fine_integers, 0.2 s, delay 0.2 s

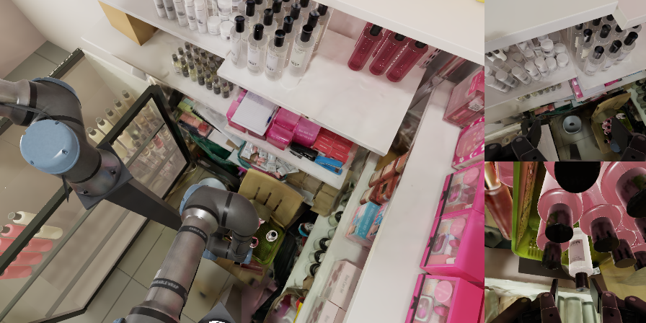R 319 -131 -729, 44 -52 -73, 76 65 0, 44. L 371 365 302, 46 0 -89, 1 -100 1, 88. Camera 189 -182 645, 23 28 -93, 77 -64 0
31942,-13137,-72913,10192,22048,-4079,4403,37053,36508,30226,30505,241,7376,8759

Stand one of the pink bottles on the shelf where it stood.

26678,-11535,-72682,10167,21984,-4106,4378,37054,36508,30225,30505,241,7376,8760
